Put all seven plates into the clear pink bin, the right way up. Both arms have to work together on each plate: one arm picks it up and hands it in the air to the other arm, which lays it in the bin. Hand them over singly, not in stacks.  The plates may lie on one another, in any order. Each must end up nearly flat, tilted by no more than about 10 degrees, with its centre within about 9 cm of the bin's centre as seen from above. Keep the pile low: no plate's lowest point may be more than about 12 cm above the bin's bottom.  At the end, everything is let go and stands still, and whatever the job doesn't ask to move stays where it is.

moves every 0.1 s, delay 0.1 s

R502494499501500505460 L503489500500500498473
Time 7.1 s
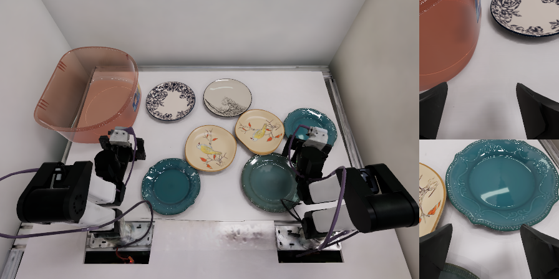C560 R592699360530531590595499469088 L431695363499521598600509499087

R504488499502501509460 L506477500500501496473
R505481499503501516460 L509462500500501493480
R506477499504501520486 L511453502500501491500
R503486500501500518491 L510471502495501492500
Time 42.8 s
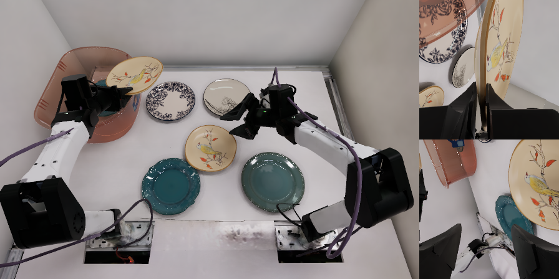C560 R520669363425553540547585476063 L437654388516552584506414551008

R519561481493483493491 L457501523501491500492
R520561479492483494495 L457500524502491501492
R520560477491483494492 L456498525503491501492
R520559475490484494495 L455496525504491501492
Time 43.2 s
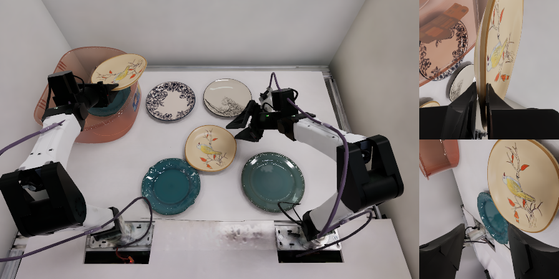C560 R525680363423555532553583484054 L424655392508553584501415553008

R518553474489486495494 L454496526504490502492
R516546475490487495500 L454497526503490502492
R511535477490490497500 L455503526501490502492
R507526478490493498500 L455509526500488502492
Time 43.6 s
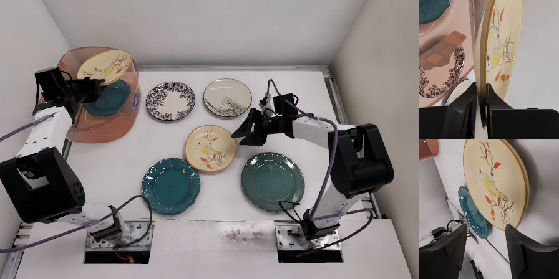C560 R530691361423559524559580489048 L411655398500553585496415553008

R504519480490495499500 L458521523496488502492
R503516482490496500500 L461531521493487501492
R503516482489497500500 L469539517490488500492
R503516483489497500500 L476541513489488500492
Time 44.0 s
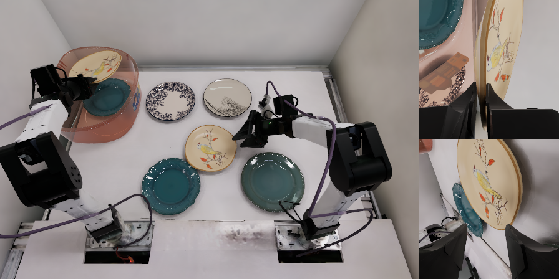C560 R530692360423560521560580491048 L402661403493556582493418556008

R503515484489498499500 L482533508490490499492
R502512487492499499500 L487530505491491499492
R501506491495499499500 L490526505492492499492
R501502496 L492524506493493499492
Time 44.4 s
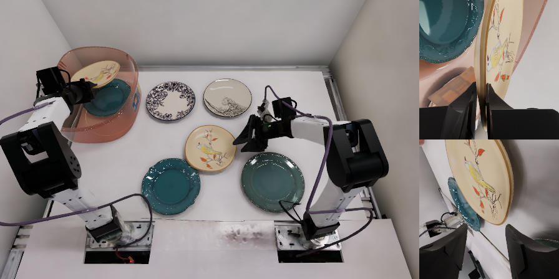C560 R531696357423562515560579486048 L397671405487564576489423563008

R501502497 L493525505492493498492
L495521504493494498492
L496520503494495498492
L496518503495495499492
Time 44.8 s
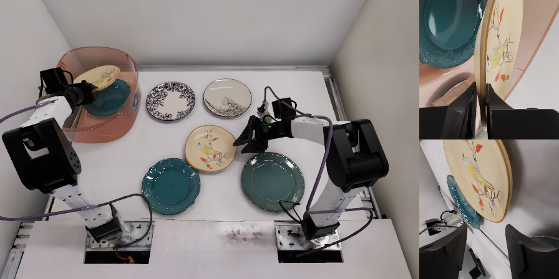C560 R531696356423562514560578485048 L397675405486568572486426566008

L496518504495495499492
L496519504494495499492
L496520504494495498492
L496517503495495499492
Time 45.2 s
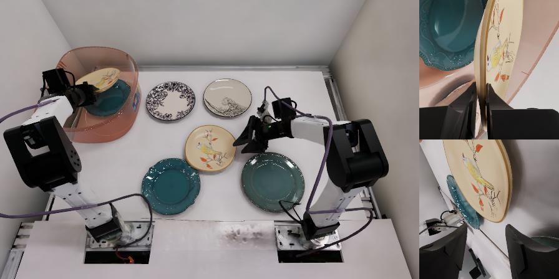C560 R531696356423562514560578485048 L396678406486570570485428568008

L496514502496496499492
L497512502496496499492
L497511502496496499492
L497511502496496499492
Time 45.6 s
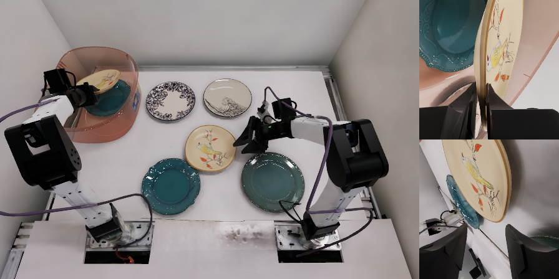C560 R531696356423562513560578485048 L396679406485571569485429569008

L497511502497496499492
L497510501497497499492
L498508499498498499492
L498503499
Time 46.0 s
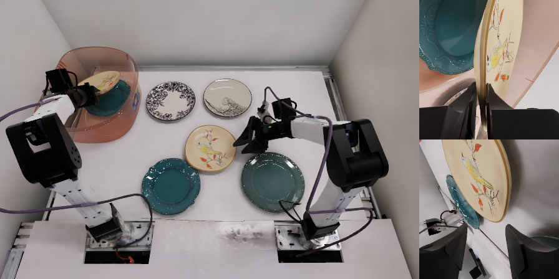C560 R531696356423562513560578485048 L396682406484572567482431570008

hold
L499498501
L500498501
L500498501
L500498501
L500498501
L500498501
L500498501
L499498501
hold
R499508501 L500507501
R498515501 L500517500
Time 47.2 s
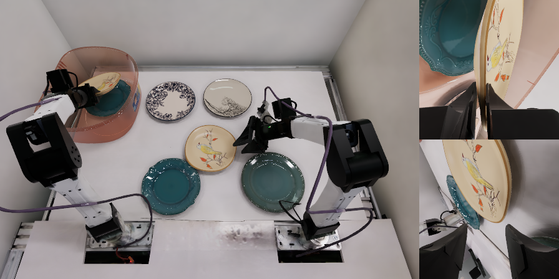C560 R531697356423562514560578486048 L396682406484573566482432571008

R497526501 L500529500
R496531502 L500542499
R495532504 L503548495
R494530506 L504547493497500499492
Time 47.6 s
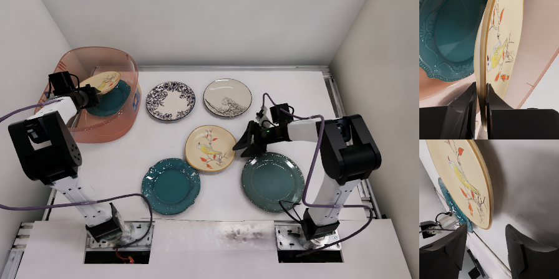C560 R531706355423563512561578483048 L395688408483571568482430569008

R491519507503501501500 L503532494
R489514506 L501517496
R483514502 L502515492493500499514
R479515501499501496500 L504522485485500497500
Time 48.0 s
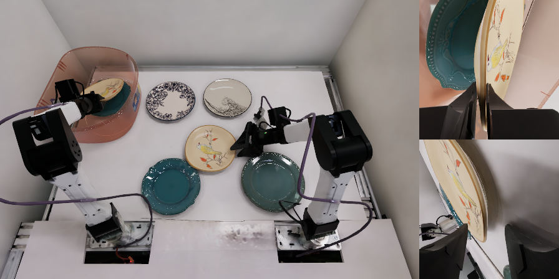C560 R529708358420558515557581486046 L395693407484572567482431570008

R478513500498501495500 L505529478477500494511
R480509502498501495500 L507538470470500492500
R488509503498502494500 L509543467472500493508
R494509503498503494500 L510544465475500494509
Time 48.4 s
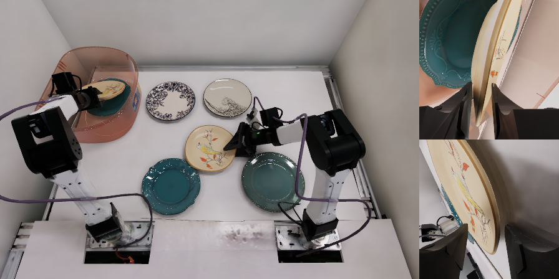C560 R522708358419557513556582487046 L394691409485576563481436574022

R499509503499503494500 L510541467480500495507
R500509503499503495500 L508535472483500496500
R500509502499502495500 L507530476486500497500
R500509502499502495500 L507530477486501497500
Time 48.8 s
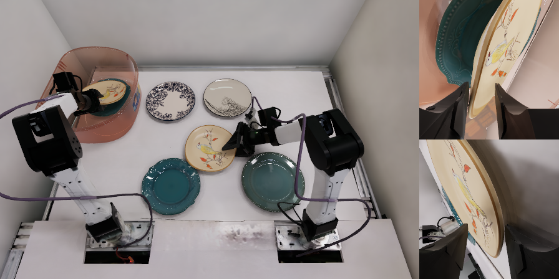C560 R521708358419558513556582486046 L395695406487582556479443579030

R500509502500502495500 L507527478487501498500
R500509502500502495500 L506522481490501498500
R503508501500502495460 L505515485493501498500
R505507500500502495460 L504510489495500499500
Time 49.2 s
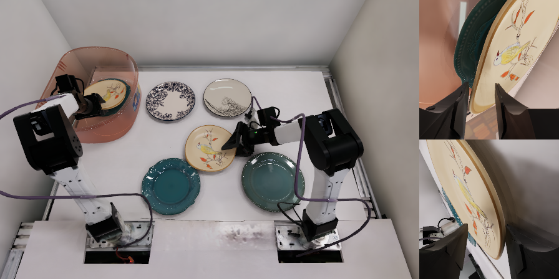C560 R521710359421560514558580485035 L396699403489586550478449583030

R504504499500501497465 L504509492496500499500
R501495498500498501490 L503507494
R501495498500498501490 L503501491
R501495498500498501490 L504497487
